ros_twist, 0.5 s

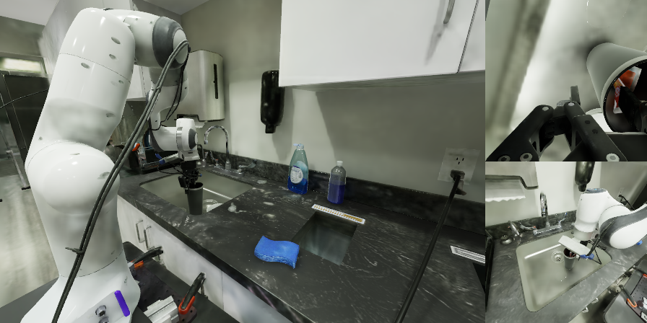R 475 252 6, -2 1 -100, 96 28 -1, 47. Camera -101 -460 400, 79 54 -27, 56 -83 -1

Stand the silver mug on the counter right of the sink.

twist: {linear: {x: 0.001, y: 0.001, z: 0.000}, angular: {x: 0.00, y: 0.00, z: 0.00}}
gripper: {position: 0.000}
